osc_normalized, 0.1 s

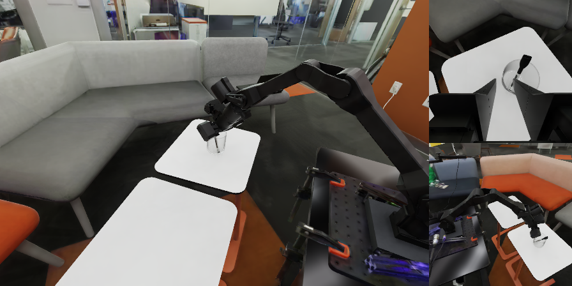R 565 -211 116, 52 -24 -82, -40 -92 2, 29. Camera 312 417 574, 29 -74 -60, -91 -40 6

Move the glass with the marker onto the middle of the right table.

[-0.013, 0.006, 0.027, 0.000, 0.000, 0.000, 0.30]
